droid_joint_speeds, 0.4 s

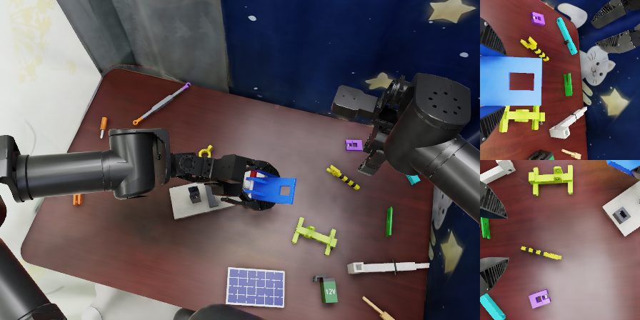R joints -115 -34 110 -90 -31 57 81, 506 -181 196, -11 3 -99, 99 -11 -11, 45. L joints -95 60 -110 -122 60 13 -18, 403 4 142, 15 -83 -54, -98 -8 -16, 58. Camera 148 14 969, 35 9 -93, 26 -97 0

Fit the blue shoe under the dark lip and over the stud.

[0.00, 0.00, 0.00, 0.00, 0.00, 0.00, 0.00, 0.52, -0.01, -0.18, 0.07, 0.09, 0.94, 0.87, 0.85, 0.83]
